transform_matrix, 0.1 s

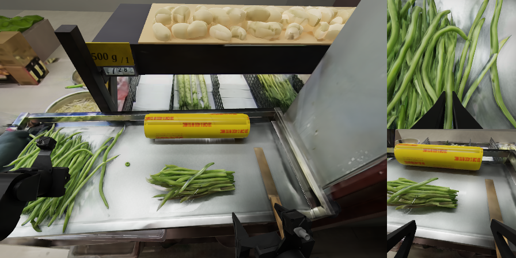R 438 -329 128, 87 14 -48, 16 -99 0, 99. L 562 168 55, 48 6 -88, -1 -100 -8, 9. Camera 367 -176 523, 61 -5 -79, -4 -100 3
right matrix: 0.471 0.157 0.868 0.438 0.075 -0.988 0.138 -0.329 0.879 0.000 -0.476 0.128; gripper: 0.099
left matrix: 0.879 -0.014 0.477 0.562 -0.050 -0.997 0.064 0.168 0.474 -0.080 -0.877 0.055; gripper: 0.009

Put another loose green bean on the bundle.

right matrix: 0.471 0.157 0.868 0.438 0.075 -0.988 0.138 -0.329 0.879 0.000 -0.477 0.128; gripper: 0.100
left matrix: 0.870 -0.020 0.492 0.564 -0.058 -0.996 0.063 0.168 0.489 -0.083 -0.868 0.062; gripper: 0.004
